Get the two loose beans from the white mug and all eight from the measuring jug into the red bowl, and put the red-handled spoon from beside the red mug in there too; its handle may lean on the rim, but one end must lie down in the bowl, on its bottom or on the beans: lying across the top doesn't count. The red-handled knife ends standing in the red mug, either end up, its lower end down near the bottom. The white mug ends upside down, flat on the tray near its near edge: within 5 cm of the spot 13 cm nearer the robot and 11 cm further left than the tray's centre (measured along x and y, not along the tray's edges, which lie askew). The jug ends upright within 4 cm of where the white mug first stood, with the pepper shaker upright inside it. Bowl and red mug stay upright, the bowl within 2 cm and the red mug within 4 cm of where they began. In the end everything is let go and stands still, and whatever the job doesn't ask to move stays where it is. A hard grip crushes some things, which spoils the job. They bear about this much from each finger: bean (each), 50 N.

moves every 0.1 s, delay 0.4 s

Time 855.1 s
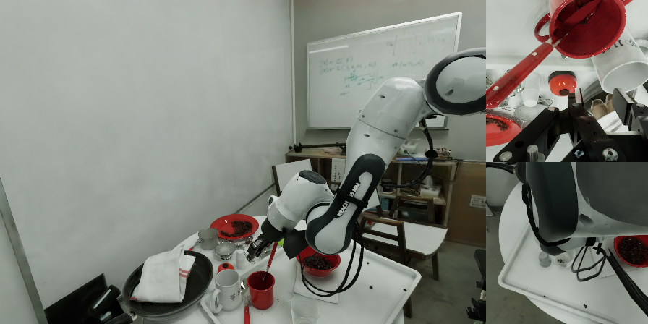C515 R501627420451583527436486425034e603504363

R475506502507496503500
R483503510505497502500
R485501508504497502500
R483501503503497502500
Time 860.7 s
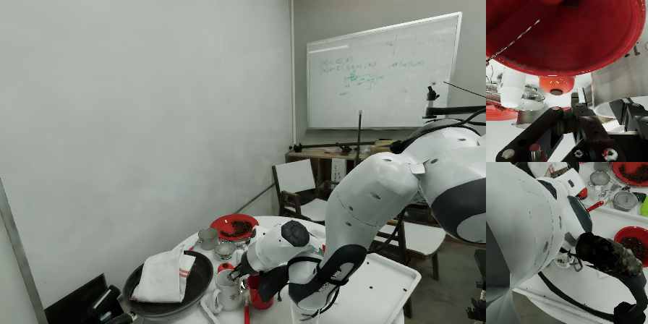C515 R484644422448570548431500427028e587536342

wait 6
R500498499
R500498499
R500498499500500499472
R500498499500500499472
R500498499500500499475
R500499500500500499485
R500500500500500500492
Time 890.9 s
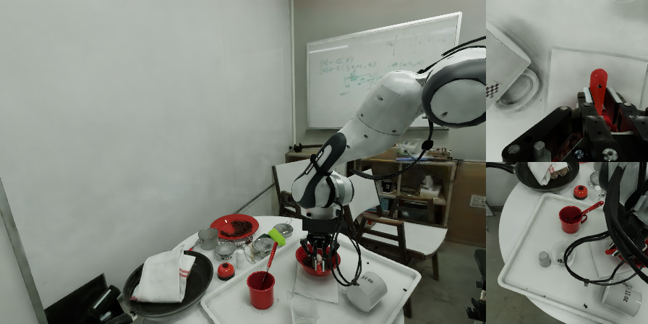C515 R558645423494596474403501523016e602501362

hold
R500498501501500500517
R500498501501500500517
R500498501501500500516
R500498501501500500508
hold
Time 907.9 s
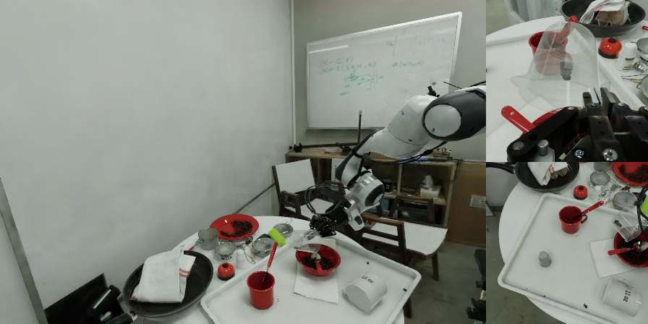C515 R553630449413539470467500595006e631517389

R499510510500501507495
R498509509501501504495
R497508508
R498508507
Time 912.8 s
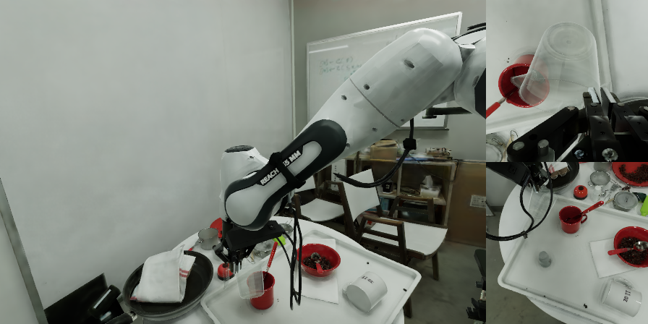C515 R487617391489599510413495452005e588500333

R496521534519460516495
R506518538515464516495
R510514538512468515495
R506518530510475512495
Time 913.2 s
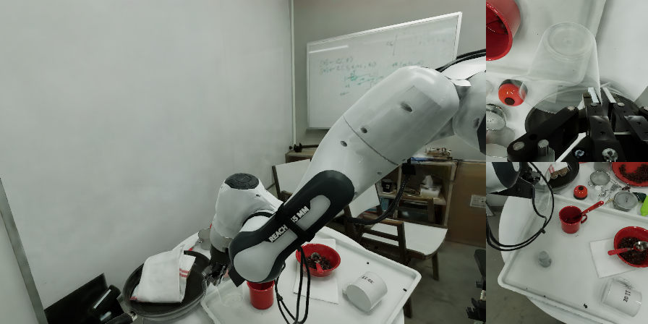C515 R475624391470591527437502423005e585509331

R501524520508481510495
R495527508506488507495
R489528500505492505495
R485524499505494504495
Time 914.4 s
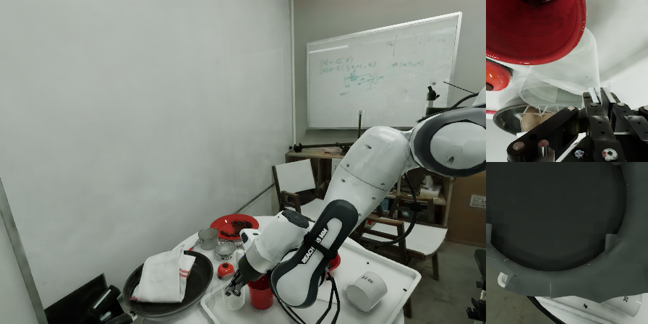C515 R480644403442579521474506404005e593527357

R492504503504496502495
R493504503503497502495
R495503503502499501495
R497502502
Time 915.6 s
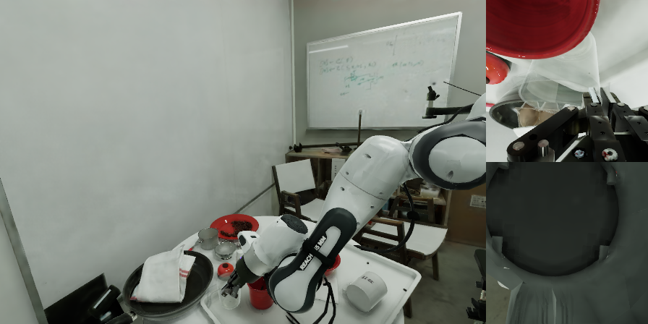C515 R477645405439576522476509403005e593532357

R501502499500500499525
R501502500500500499523
R500498501500500500513
R498494502
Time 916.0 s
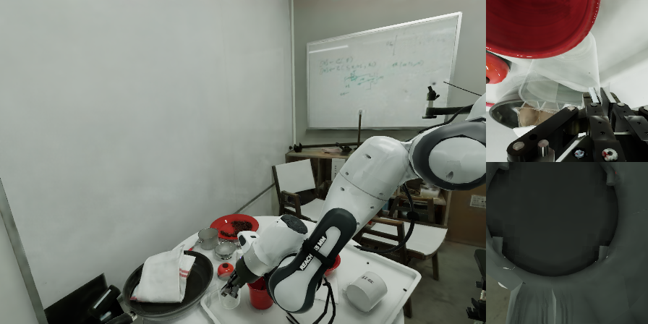C515 R477645405439576522476509403006e593532357

R498494502
R499495501
R500497500
R501498500
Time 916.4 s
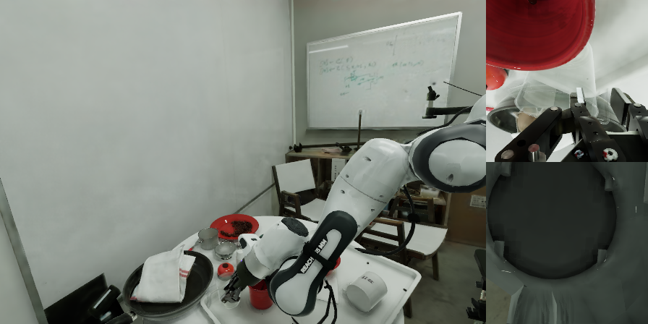C515 R477647404439577522476509403030e593533357

R501498499
R501498499
R501498499
R506489498
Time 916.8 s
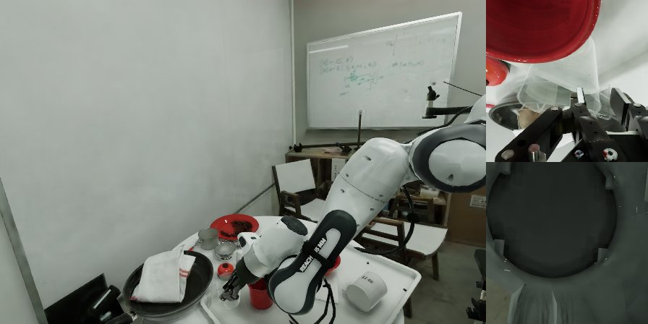C515 R477646405439576522476509403030e593533357

R512481497
R521470494
R529461492499501498500
R547470480495507494500
R562481469491513489500
R578490456488519486500
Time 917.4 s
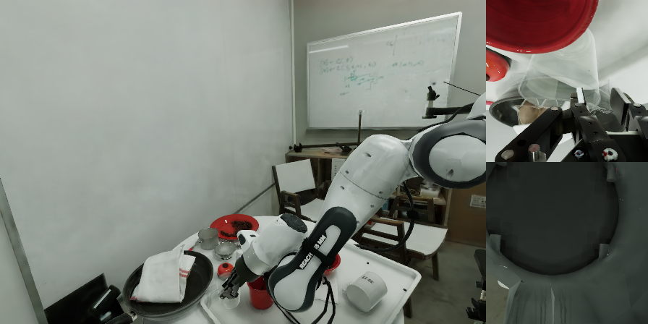C515 R477643404439576522477509403030e593530357

R587494447487522483500
R592492443487522483500
R594489443488521484500
R593490446490517488500
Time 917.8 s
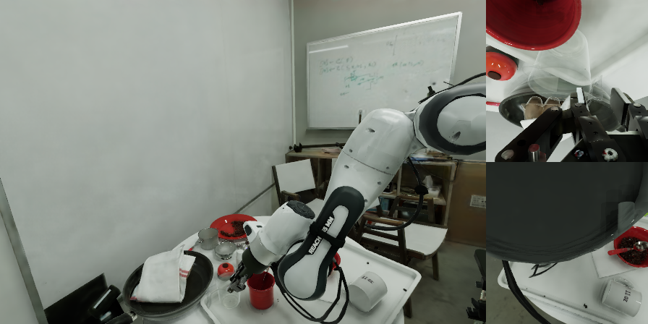C515 R486637400444580522472507404030e593515355

R591493449493513491500
R576496460496508495500
R560497471498506498500
R538496484500504500500
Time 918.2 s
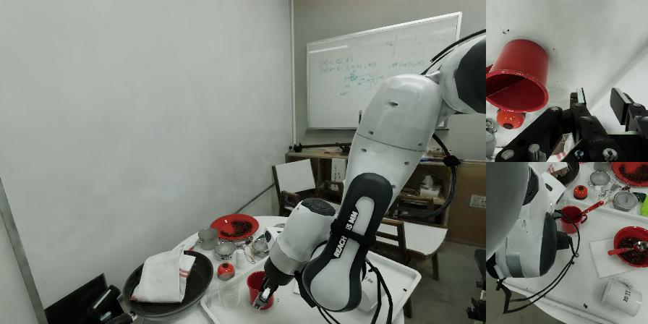C515 R507637384461590521456501410030e592498343

R521495491500504501500
R510494495500503501500
R505494496500503501500
R503495497500503501500
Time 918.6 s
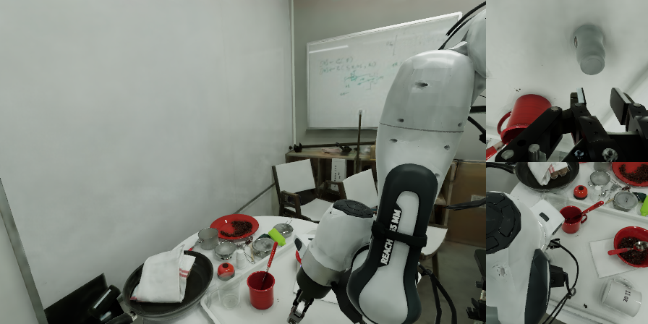C515 R526638373468593519450500413030e595488338

R504496497500503501500
R503497498
R503498498
R501499499
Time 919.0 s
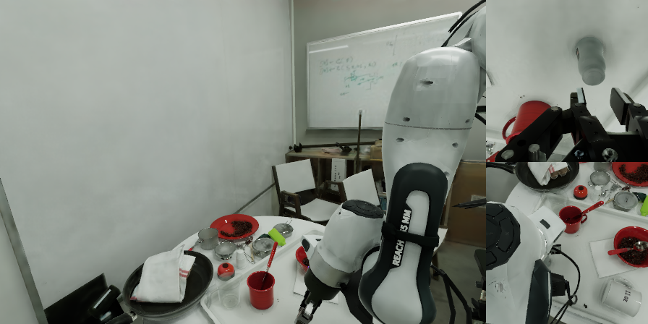C515 R529637372469593519450501414030e595486338

R500499500
hold
hold
hold
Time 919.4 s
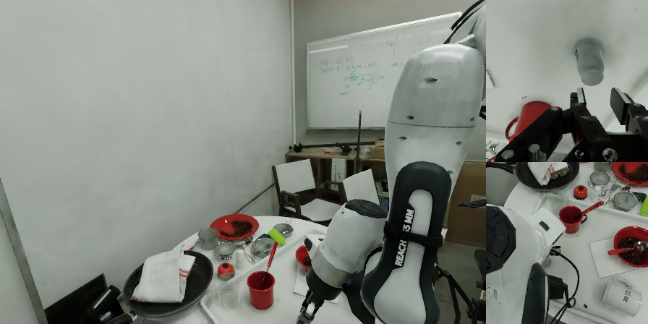C515 R530636371469593520448500415030e595486337

hold
R498509501500500500520
R497517502500500500520
R496523502500500500517
R494527503500500501508
R491527504
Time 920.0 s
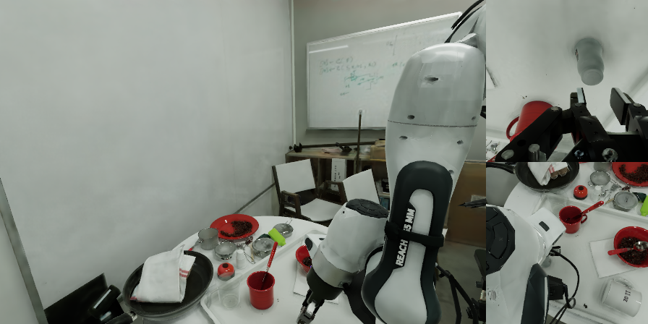C515 R530636371469593520448500415031e595486337

R490525505
R490522505
R490520505
R490519505
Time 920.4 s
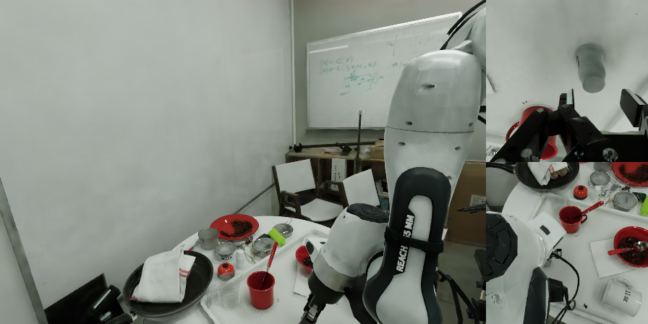C515 R531639371469593520447501415050e594488337

R490519505
R490518505
R491516505
R492513505
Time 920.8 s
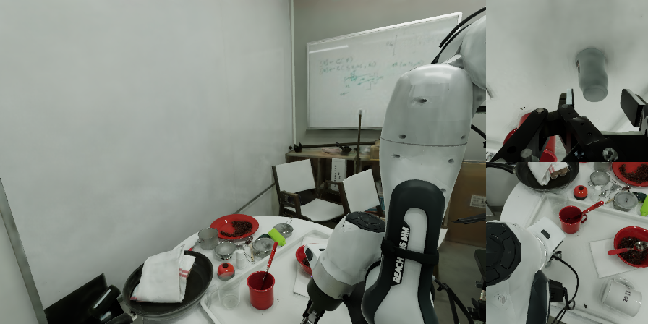C515 R531643371469593520447501415050e593492338

R493511504
R493510504
R493509504
R494508504
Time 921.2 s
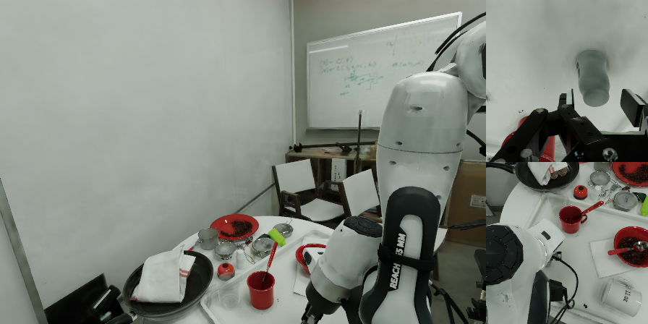C515 R530646371469593520447501415050e592494338

R496506503
R498504501
hold
hold
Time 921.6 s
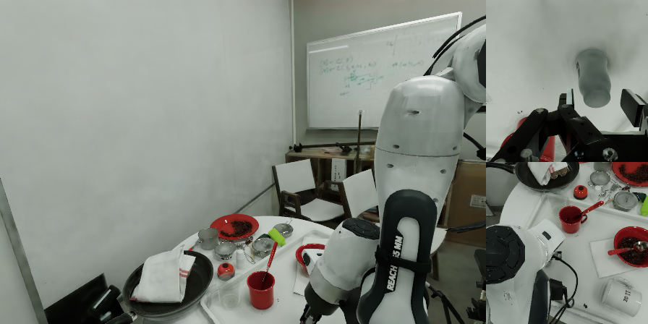C515 R529647372469593520447500415050e591495339

R500498498
R500498499
R501498499
R501498500
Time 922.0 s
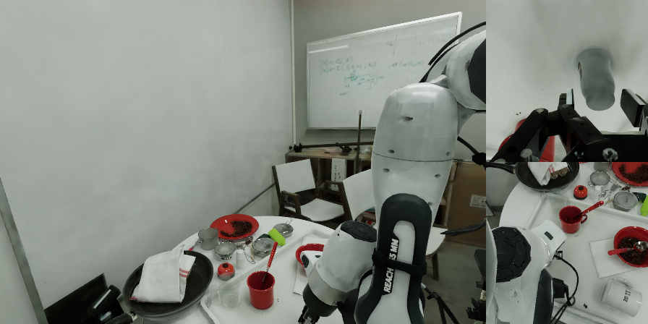C515 R528649373468593520447500415050e591497340

R501498500
R501498500
R501498500
R501498500
R501498500
R501498500
R501498500
R501498500
R502499499
R502500499
R503500499
R503500499
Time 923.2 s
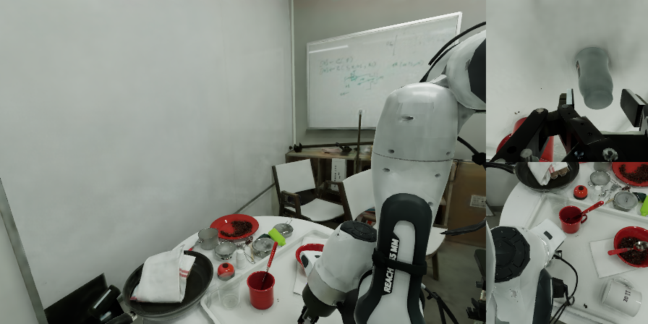C515 R528648372467593520448500415050e591497340

R502500499500500499460
R502500499500500499460
R501499500500500499460
R501500500500500499463
R501500500500500499471
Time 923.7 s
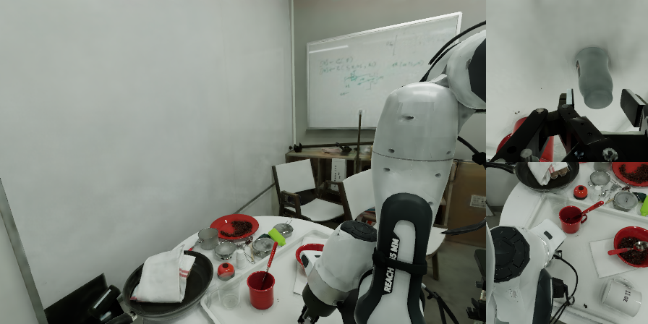C515 R528648372468593520448500415049e591497340

R501500500500500499472
R500500500500500500472
hold
hold
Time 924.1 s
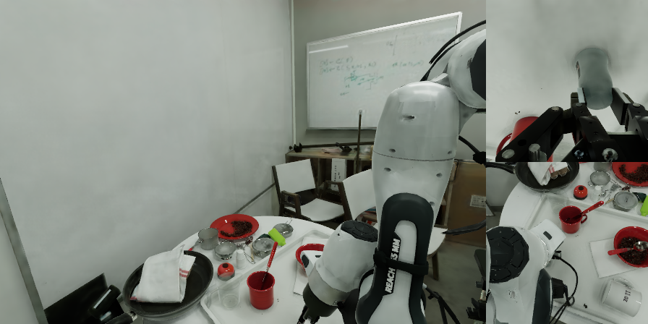C515 R528648372468593520448500415029e591497340

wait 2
R500489500
R499477501
R487460509
R476446518
R459446531
R445452540
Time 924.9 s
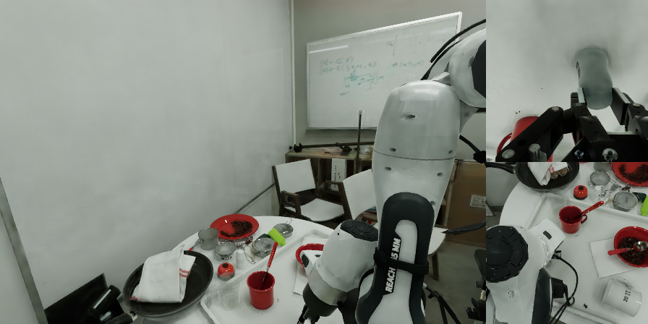C515 R528647372468593520448500415029e591495339

R434462547
R429472551
R427479555
R425485558
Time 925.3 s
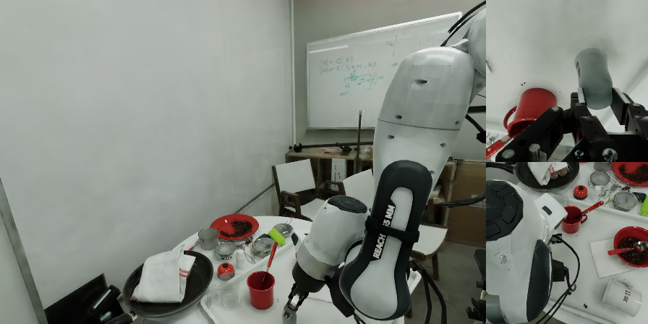C515 R521633378468593520447500415029e595487338

R428499563
R432511566
R443521558
R453527547
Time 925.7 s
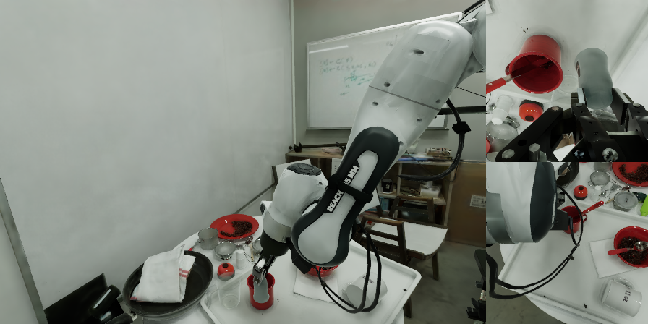C515 R503620391469593519447500415029e596486340

R465525530
R474520517
R481514509
R486509506
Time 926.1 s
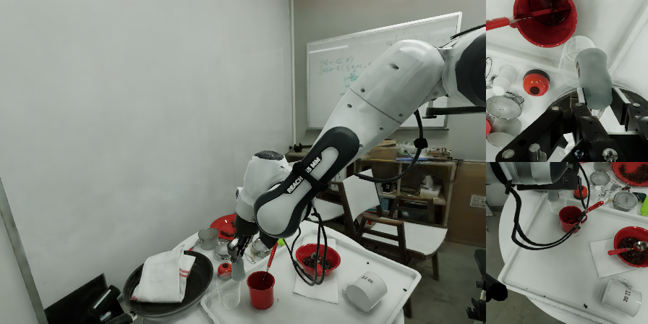C515 R488617407470593519446500416029e593497345

R489507506
R490505506
R491501505
R493498504
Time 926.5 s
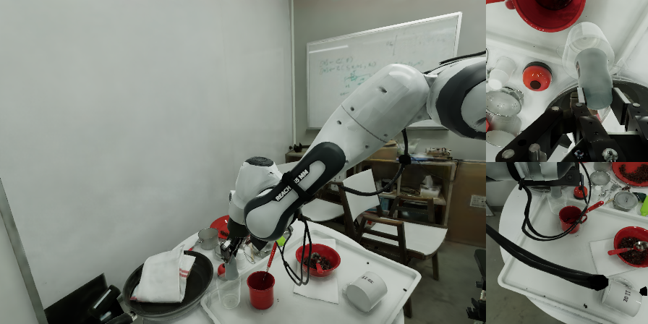C515 R483621412470593520446501416029e591506348

R495496502
R498496500
R500498498
R501499498
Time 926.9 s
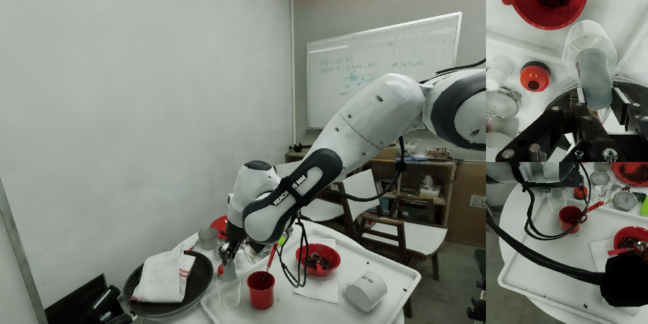C515 R482623413469593520447500415029e591510349

R502500498
R502500498
R502500499
R502500499
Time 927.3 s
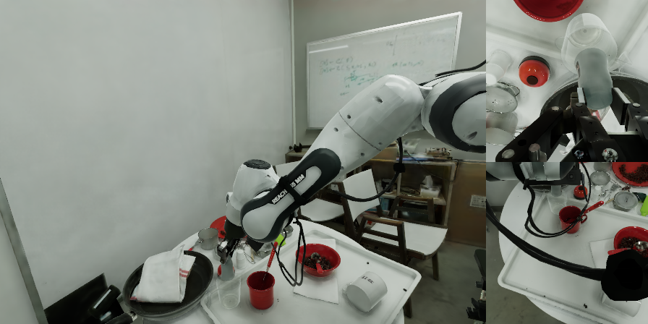C515 R480622414468593520448500415029e591511349

R502500499
R502500499
R502500499
R502500499
R502500499
R502500499
R502499499
R501498499
R501498499
R500498500
R500498500
R499506501
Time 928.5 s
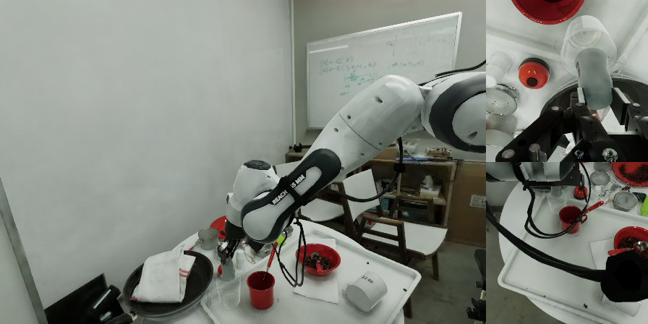C515 R481623413468593519448500415029e591511349

R498515503
R497528503
R496540504
R493546505
R490544507
R488538508
R487531509501500503490
R487525510501501503490
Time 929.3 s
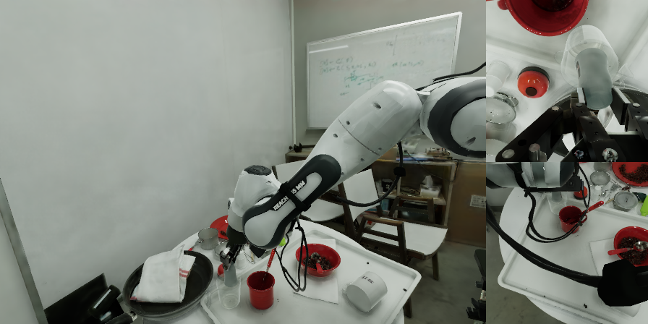C515 R483629412470594518448500415029e590514350

R488521511501501503490
R489518510501501503490
R491516509501501503490
R492516508501501503490
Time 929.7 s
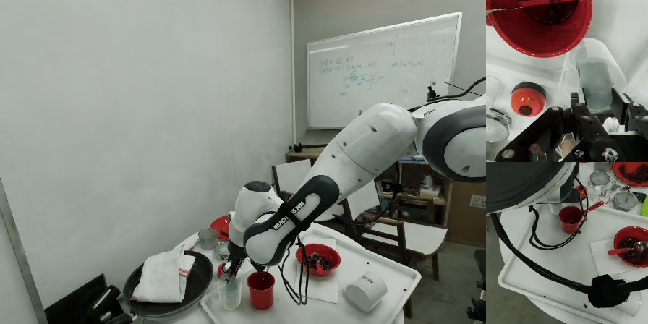C515 R483639412471594518449501414029e589522350

R492515508
R492515508500501503490
R493513508500502503490
R493511508500502503490
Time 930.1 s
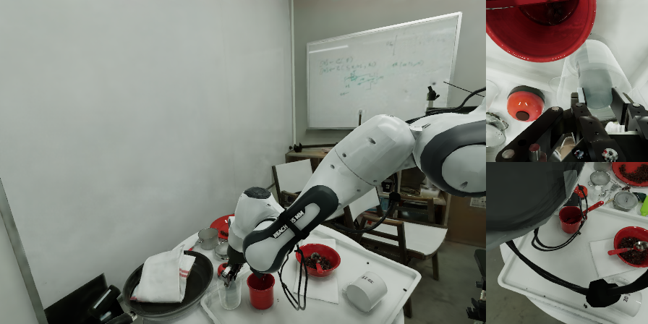C515 R482643412470594519449501414029e589528350

R493508507
R493506507
R493505507
R494506506
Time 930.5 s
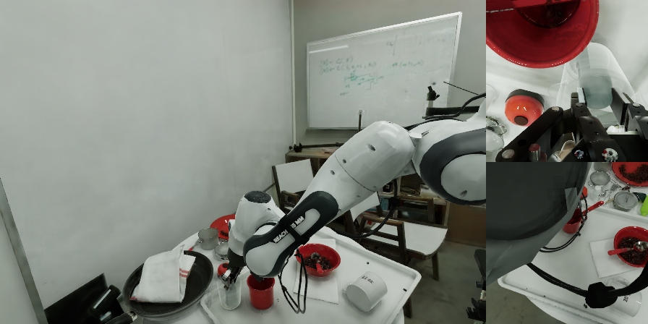C515 R482646412470594519449501414029e590530350

R493504506
R492500505
R494500502
R496500501
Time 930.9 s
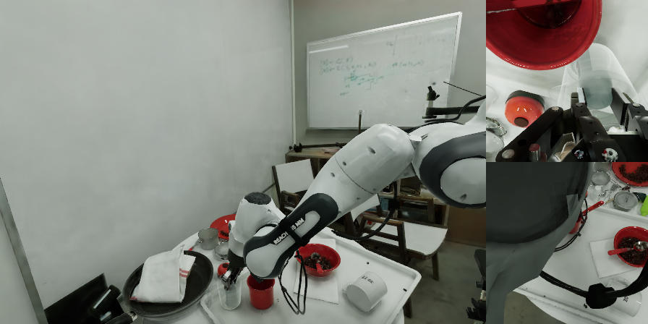C515 R482647413470593519449501414029e590532350

R497500499
R498500499
hold
hold
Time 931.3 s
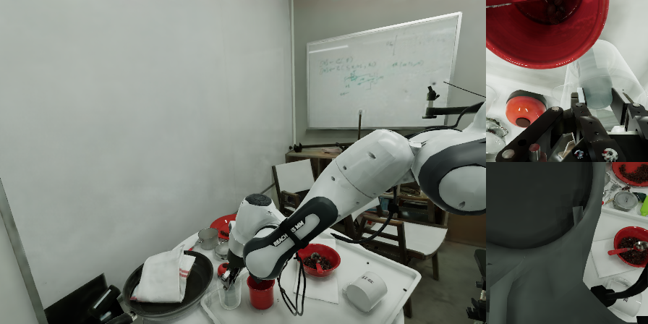C515 R481647414468593519447500415029e590535351

hold
R500499498
R500499498
R500499498500499499514
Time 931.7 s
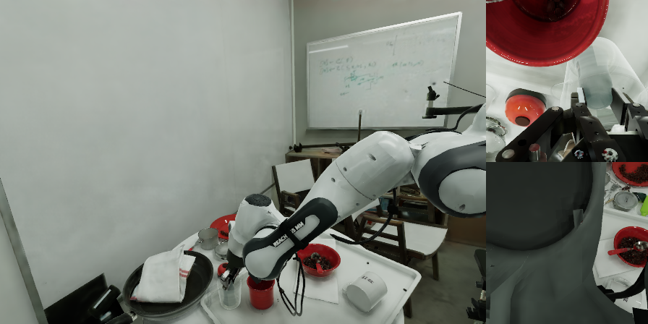C515 R480647415468593519447499415029e591536351

R500499498500499499508
R500499498500500499508
R499498499
R498495501
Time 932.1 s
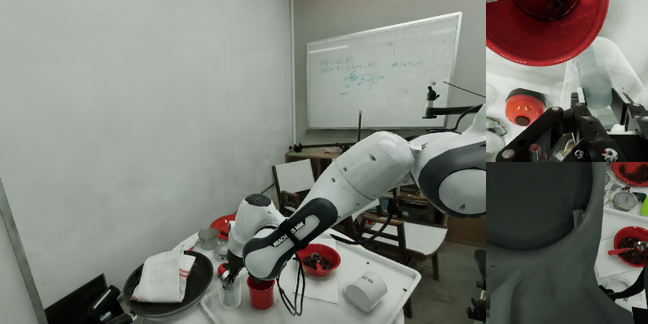C515 R480647415468593520447500415029e591536351

R497494501
R498494501
R499496501
R500497500
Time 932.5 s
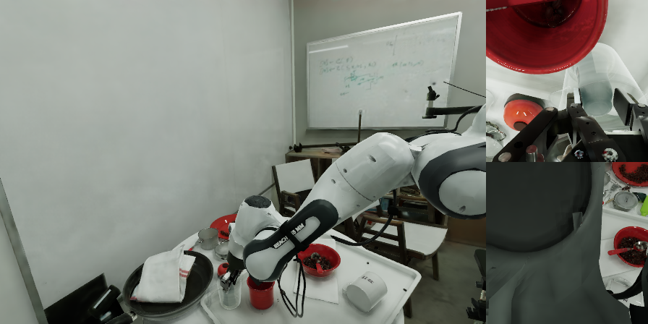C515 R481649414469593519448500415036e591536351

hold
R501491500
R501483500
R503471499
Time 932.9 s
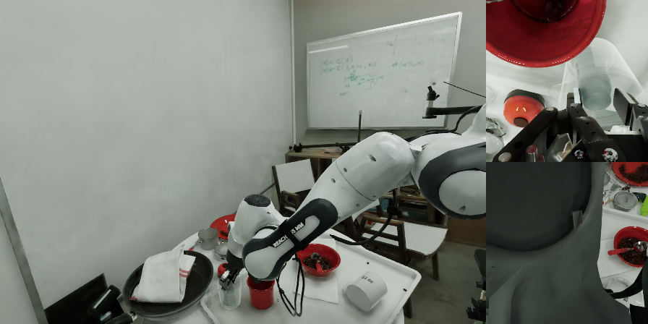C515 R480648414468593519448499415036e591536351

R507463498
R521462494500497495500
R534464490500495492500
R559478483501489484500
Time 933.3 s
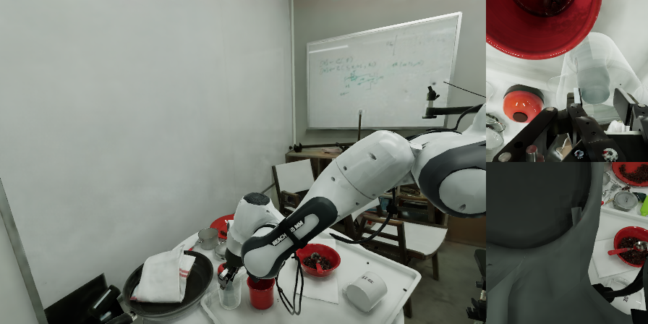C515 R478645414467592520448499415036e590534351

R581489478502484477500
R596497473503480472500
R604499471503478470500
R606499469502477469500
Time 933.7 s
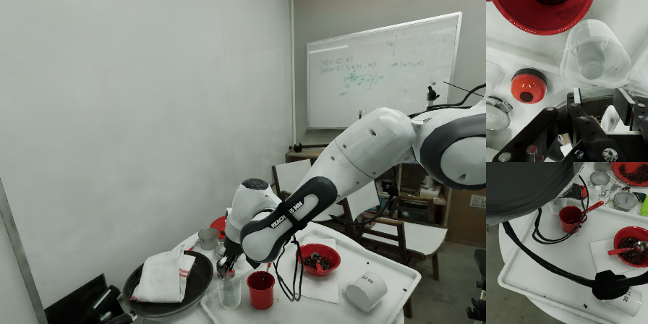C515 R480635414469593520449502414036e590523351

R606497469502476468500
R605496471502475468500
R604496472502474468500
R602499476501474468500
